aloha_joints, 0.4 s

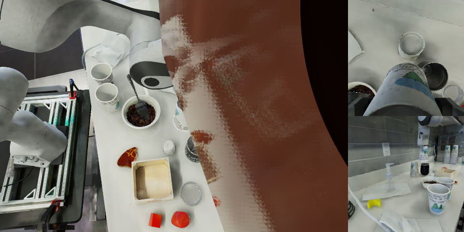R joints -18 4 15 -119 -2 124 18, 564 -27 251, 2 -1 -100, 43 -90 2, 66. Camera 494 -353 844, 4 45 -89, 100 -8 0
[-0.308, 0.065, 0.268, -2.072, -0.034, 2.161, 0.318, 0.84]

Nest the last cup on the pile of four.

[-0.305, 0.123, 0.264, -1.981, -0.033, 2.096, 0.413, 0.83]
